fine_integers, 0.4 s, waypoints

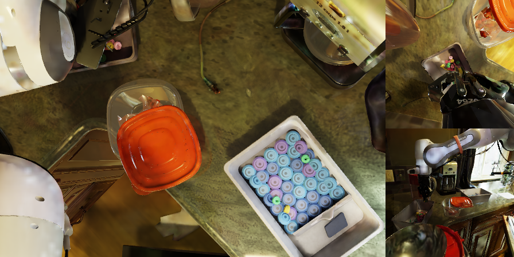R 672 141 128, -1 1 -100, -95 30 1, 13. Camera 468 -213 999, 5 16 -99, 6 -99 -16
67227,14054,12761,18577,-25315,-149,1292

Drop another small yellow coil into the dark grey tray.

69448,16360,8328,18348,-25440,-82,16
